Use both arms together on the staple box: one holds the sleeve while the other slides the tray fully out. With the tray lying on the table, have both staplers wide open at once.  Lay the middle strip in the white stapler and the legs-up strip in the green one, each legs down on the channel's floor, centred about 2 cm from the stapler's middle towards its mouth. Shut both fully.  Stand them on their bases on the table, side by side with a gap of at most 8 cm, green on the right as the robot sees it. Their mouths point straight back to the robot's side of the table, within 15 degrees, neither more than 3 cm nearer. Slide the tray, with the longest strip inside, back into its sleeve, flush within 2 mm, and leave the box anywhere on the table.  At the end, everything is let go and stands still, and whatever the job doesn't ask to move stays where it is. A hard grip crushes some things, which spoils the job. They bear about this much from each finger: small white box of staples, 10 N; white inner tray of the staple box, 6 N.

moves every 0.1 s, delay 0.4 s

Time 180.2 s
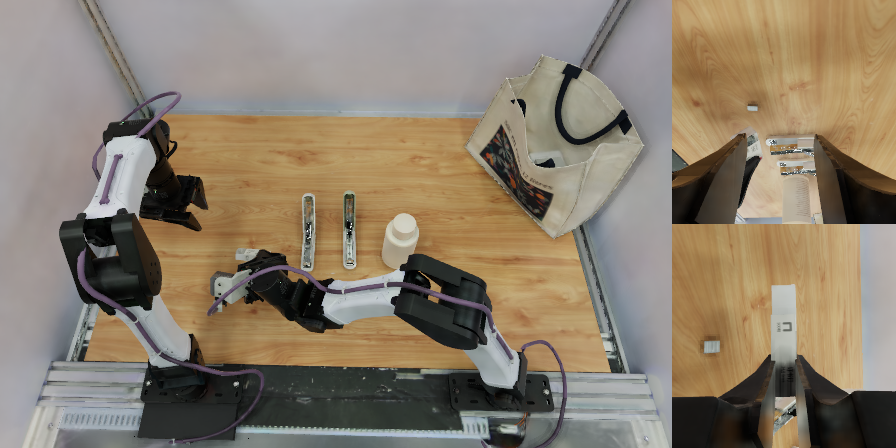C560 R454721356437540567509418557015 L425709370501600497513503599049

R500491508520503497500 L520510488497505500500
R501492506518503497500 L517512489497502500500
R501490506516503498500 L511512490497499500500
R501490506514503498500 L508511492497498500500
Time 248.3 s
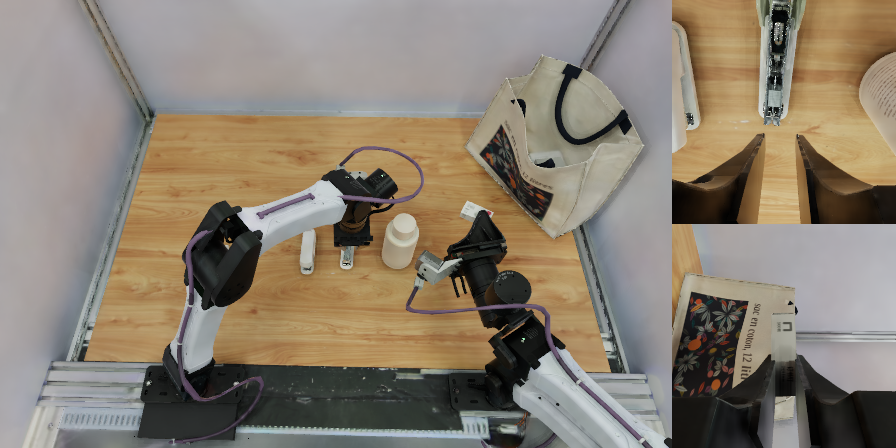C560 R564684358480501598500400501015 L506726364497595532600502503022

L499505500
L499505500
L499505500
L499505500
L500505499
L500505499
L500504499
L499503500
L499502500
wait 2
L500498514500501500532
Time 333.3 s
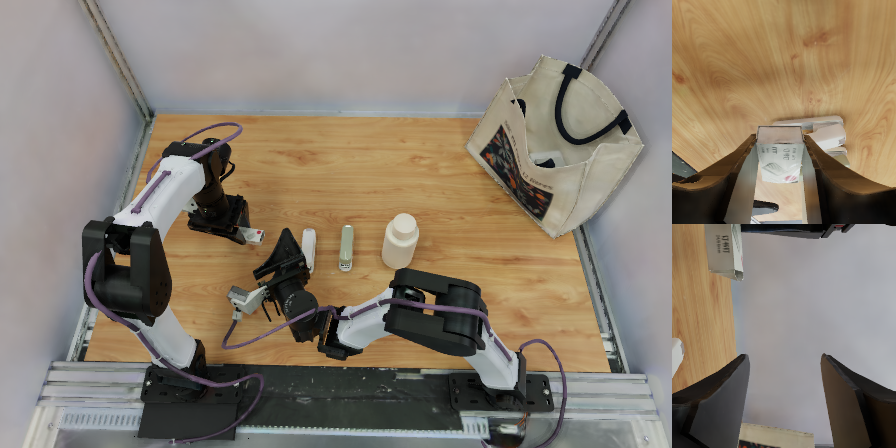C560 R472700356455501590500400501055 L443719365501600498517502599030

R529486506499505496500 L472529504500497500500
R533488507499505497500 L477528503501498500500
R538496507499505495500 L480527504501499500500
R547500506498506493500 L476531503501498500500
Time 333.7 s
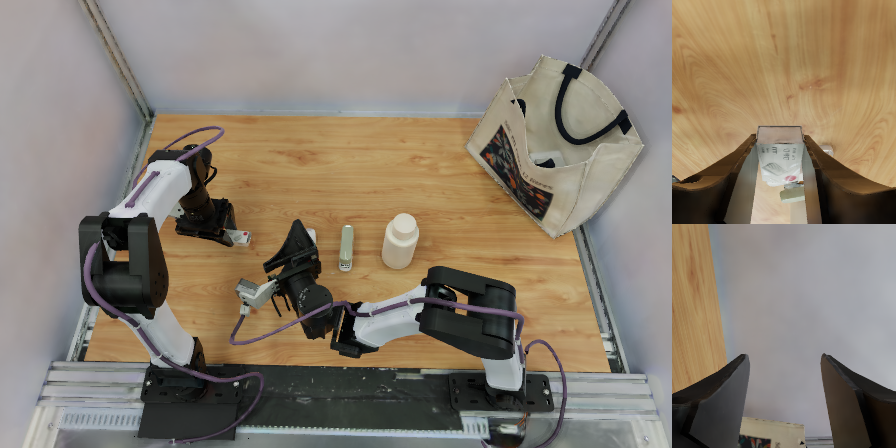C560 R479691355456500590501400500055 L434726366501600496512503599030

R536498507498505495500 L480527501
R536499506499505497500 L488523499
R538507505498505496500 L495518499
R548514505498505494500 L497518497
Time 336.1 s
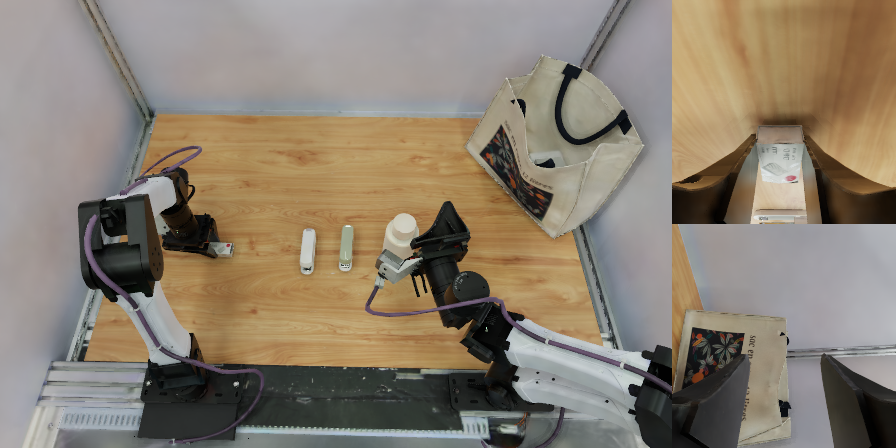C560 R550680357479496598504400497055 L423743368502600497507503600030

R513523504493499494500
R509520504493498495500
R507518504494498496500
R505519504494498496500
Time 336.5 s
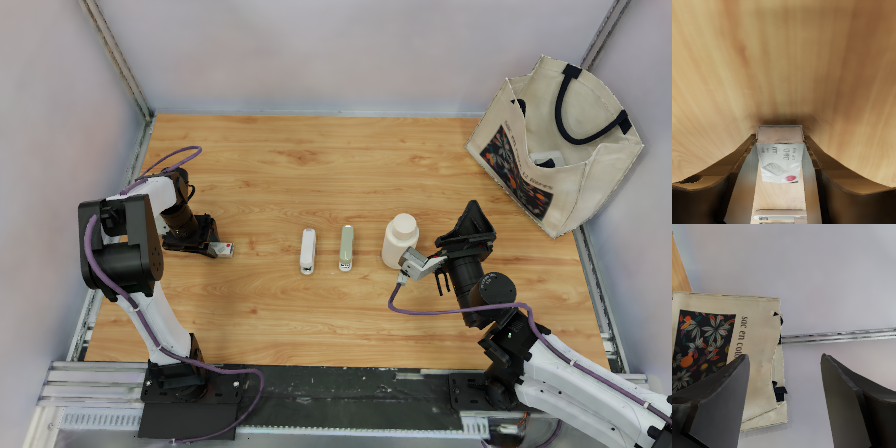C560 R558680357481496598503400496055 L423743368502600497507503600030

R504519503494498496500
R505518503494499496500
R506516503494499497500
R504516503494499497500
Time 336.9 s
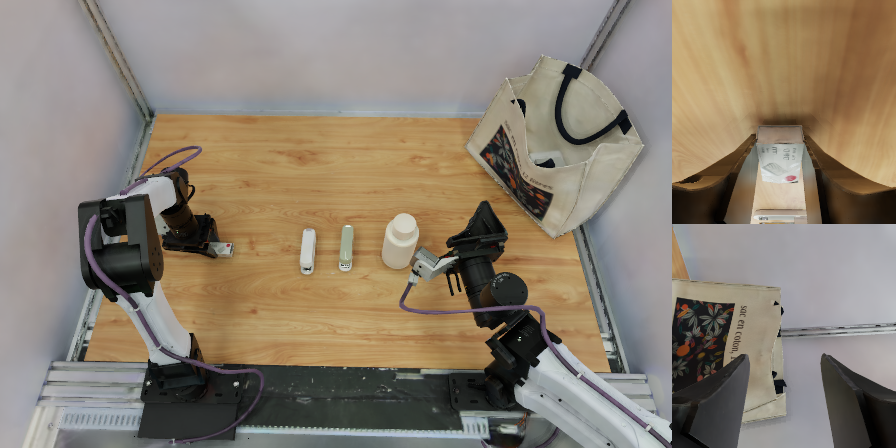C560 R562679357482495598503400496055 L423743368502600497507503600030

R501516503494499497500
R498516503495499498500
R498515504495499498500
R499514504495499498500
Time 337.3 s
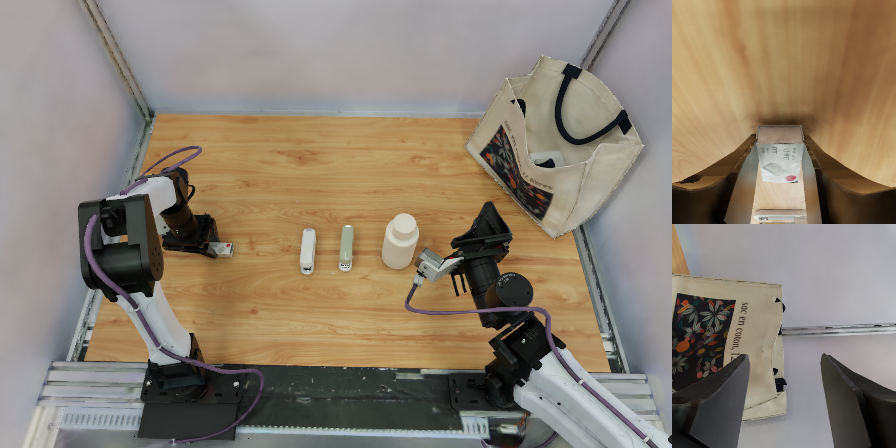C560 R565680357482496598502400497055 L423743368502600497507503600030

R499514504495499498500
R499513503496500498500
R499511502497500499500
R499507501
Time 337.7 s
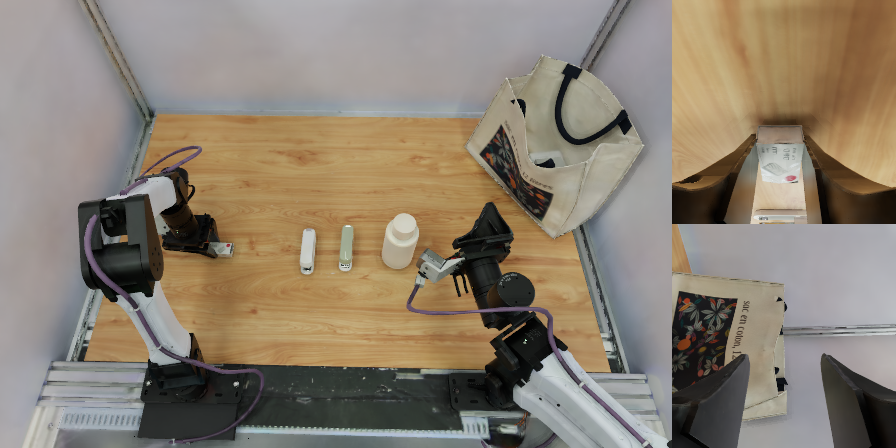C560 R564681357481497598501400497055 L423743368502600497507503600030

hold
R500497500
R500497500
R500497500
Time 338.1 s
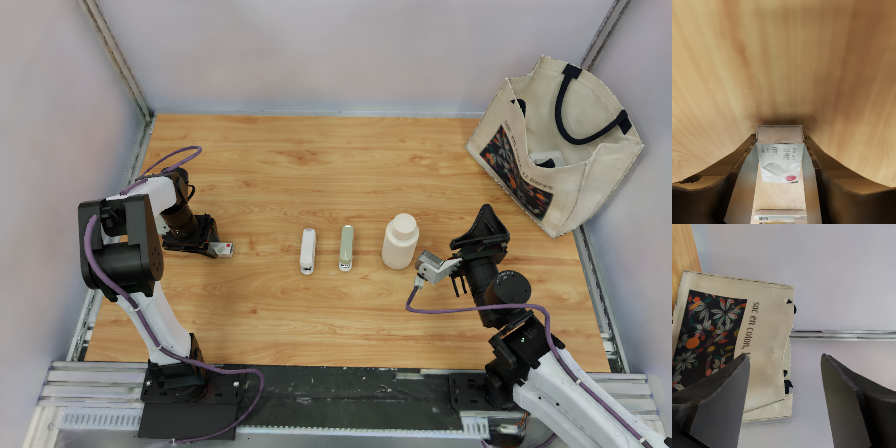C560 R564685358481502598498400502055 L423743368502600497507503600030

R500497500
R500497500
R500497500
R500497500
R501497500
R501497500
R501498500
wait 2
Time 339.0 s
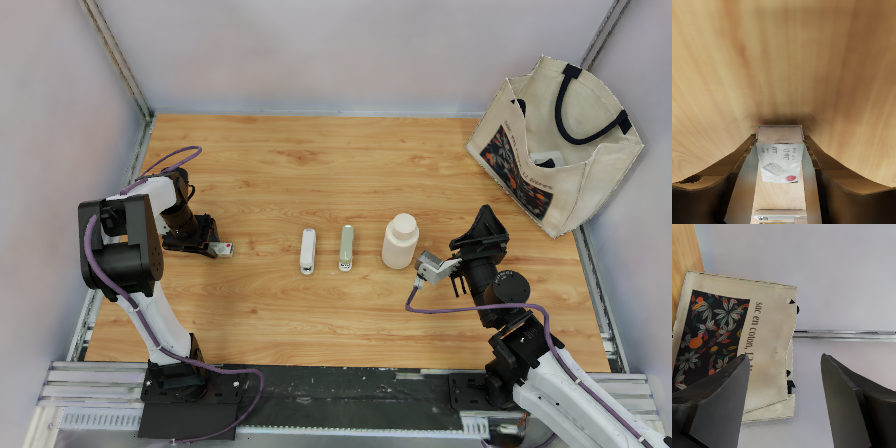C560 R564685358481502598499400502055 L423743368502600497507503600030

L500500500500500500520
L500500501500500500520
L500500501500500500516
L500500500
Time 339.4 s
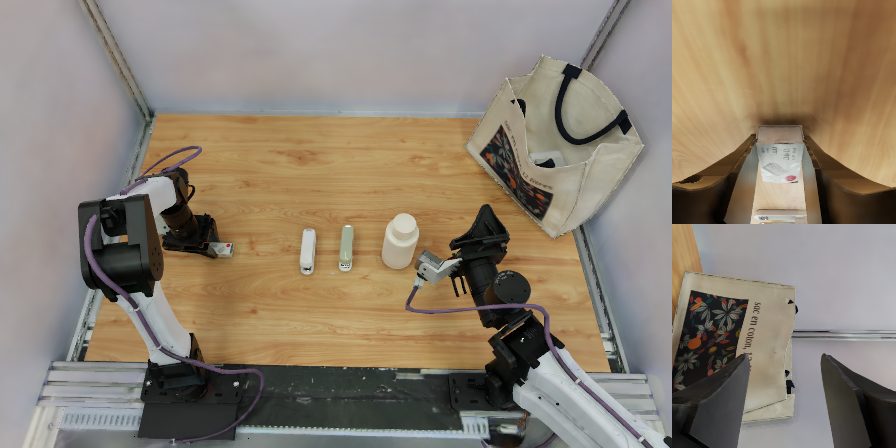C560 R564684358481501598500400501055 L423743368502600497507503600030

hold
hold
hold
L500488501
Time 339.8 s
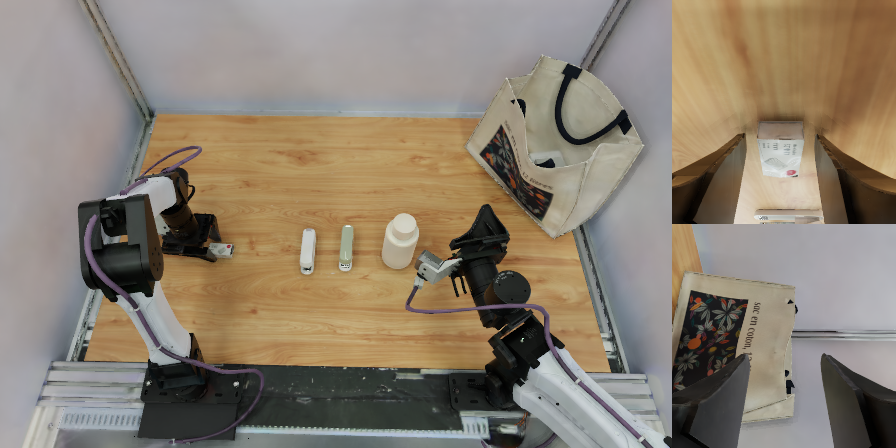C560 R564684358481501598500400501055 L423743368502600497507503600050

L500477501
L500463502
L499451506
L499439507503499501500
L500434504
L500451500
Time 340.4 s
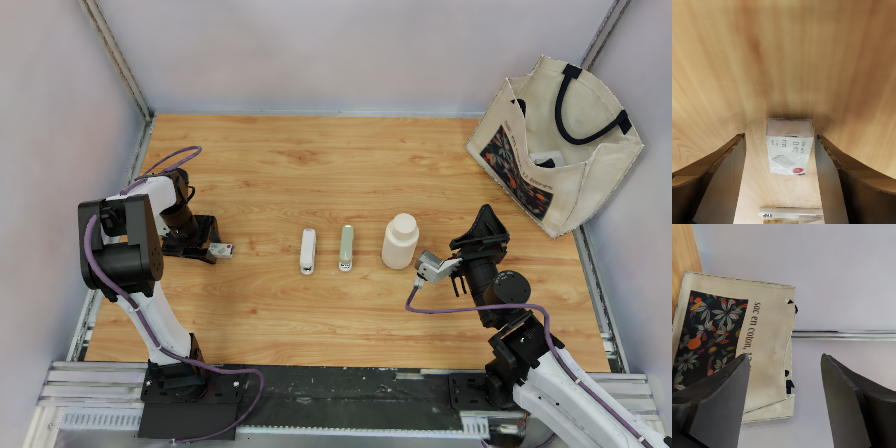C560 R564684358481501598500400501055 L424741366502600494507506600050

L501470496
L501488493
L501494497
L500494502
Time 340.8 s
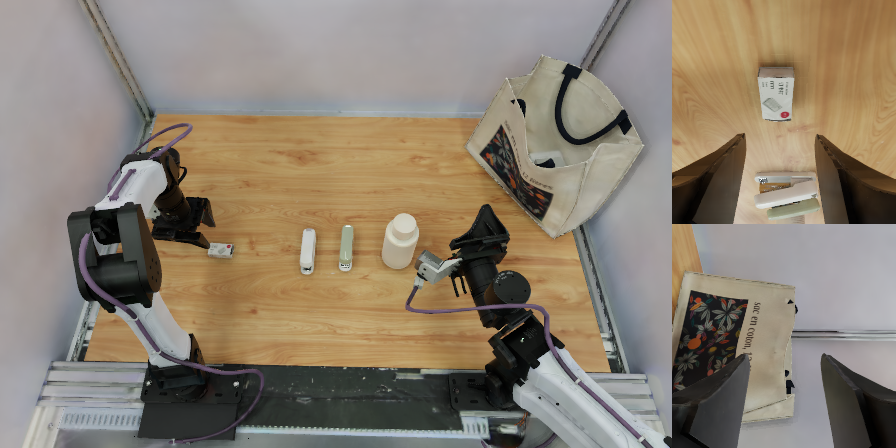C560 R564684358481501598500400501055 L423723370501600499507501600050

L499494504
L499495505
L499495505
L499497504
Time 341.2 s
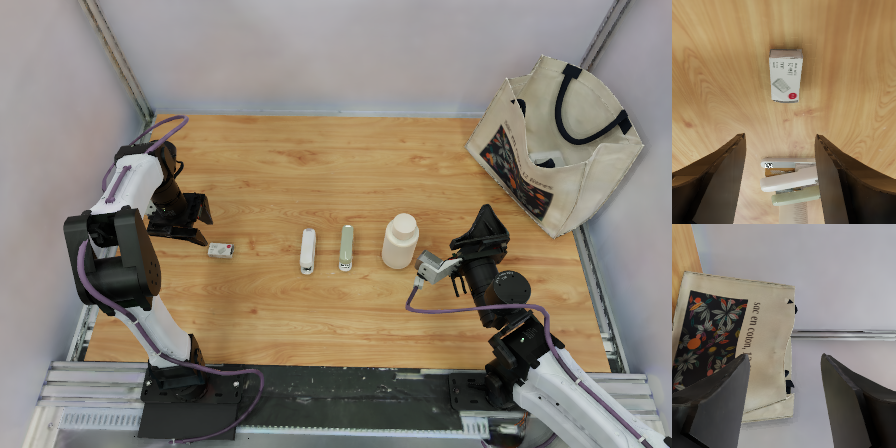C560 R564684358481501598500400501055 L424722367502600495507505600050

L500498502
L500499501
hold
hold
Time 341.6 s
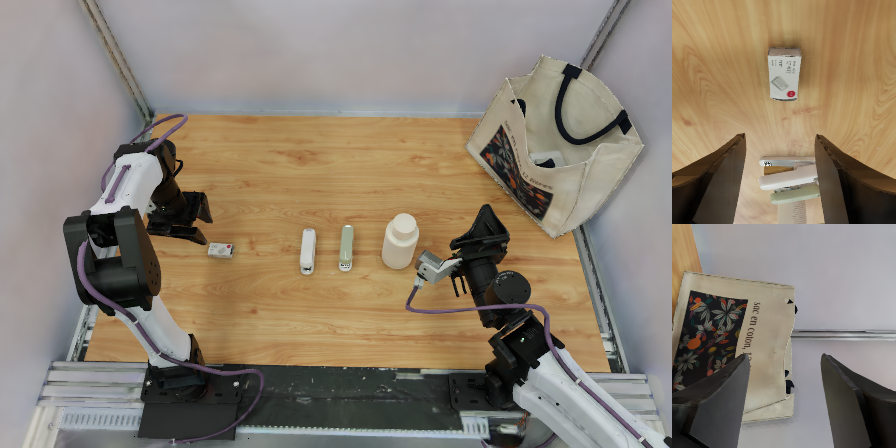C560 R564684358481501598500400501055 L424721368502600496507504600050

hold
hold
hold
hold
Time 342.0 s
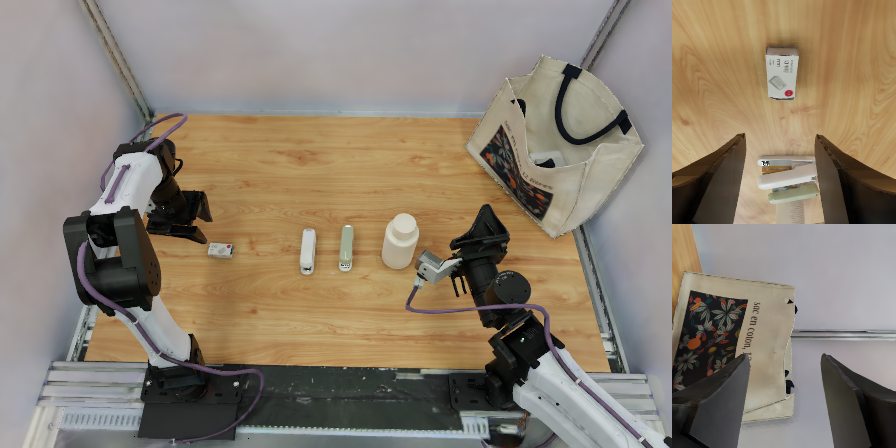C560 R564684358481501598500400501055 L423720368502600496506504600050

hold
hold
hold
hold
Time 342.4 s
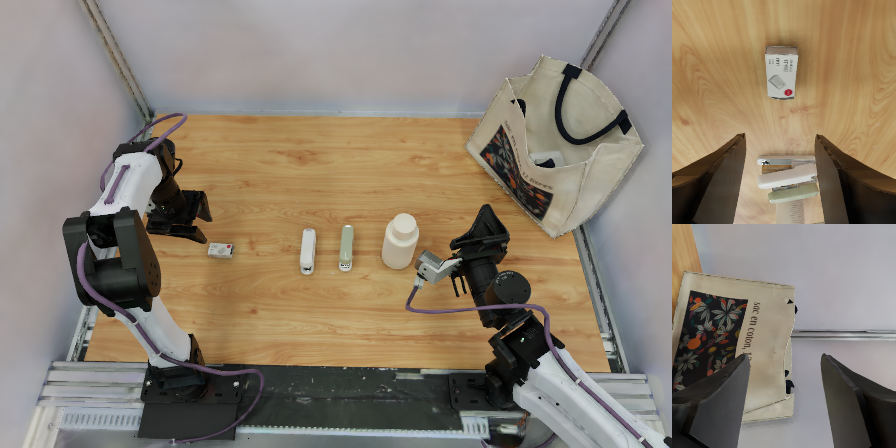C560 R564684358481501598500400501055 L423720368502600497506503600050

hold
hold
hold
hold
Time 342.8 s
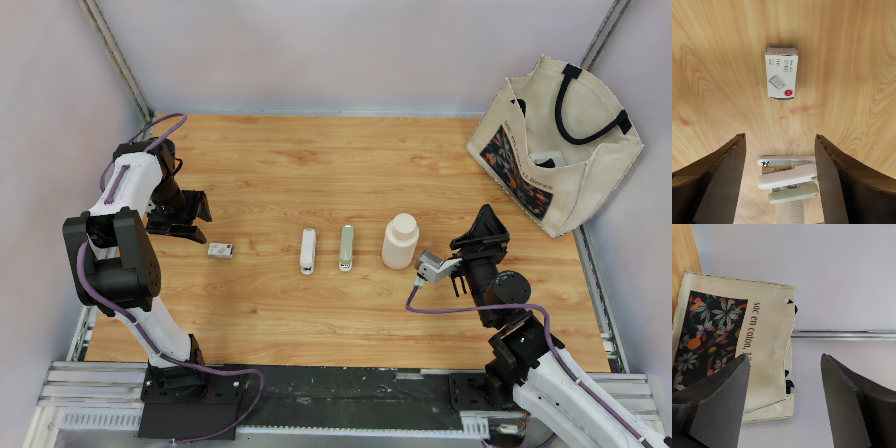C560 R564684358481501598500400501055 L423720368502600497506503600050

hold
hold
hold
hold
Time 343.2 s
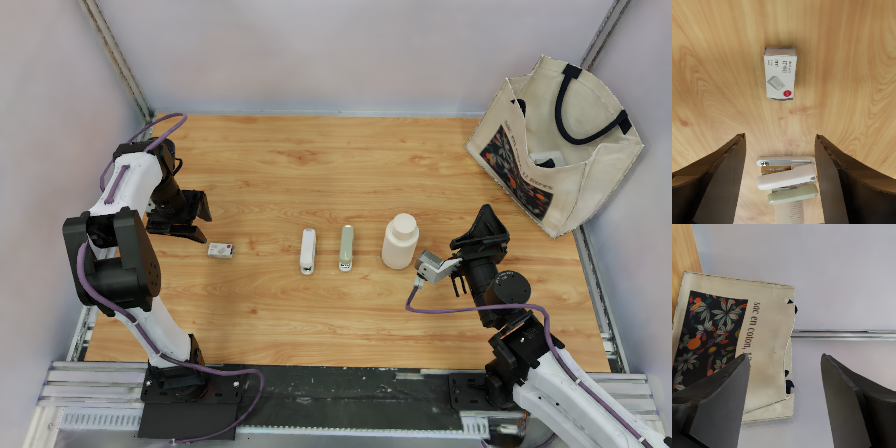C560 R564684358481501598500400501055 L423720369501600497506503600050

done
